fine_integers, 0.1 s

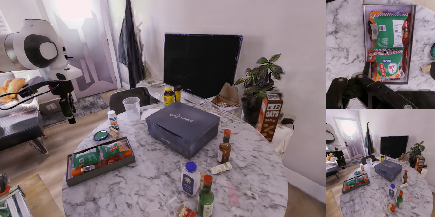R 325 219 272, 0 1 -100, 42 91 1, 88. Camera 150 -427 588, 66 59 -47, 64 -76 -6
32546,21889,27177,-6728,-30655,-112,8794

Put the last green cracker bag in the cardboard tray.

32757,21976,27322,-6721,-30666,-7,8800
